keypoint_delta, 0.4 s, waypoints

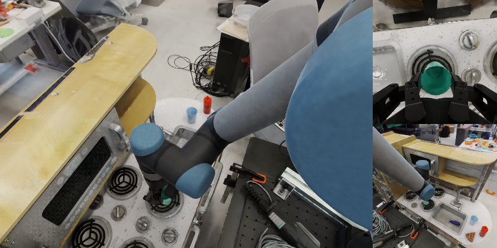R -70 697 267, 6 100 -3, -49 0 -87, 44. Camera 803, 0 79 61, 100 0 0

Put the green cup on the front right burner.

R497522491479501467521501535
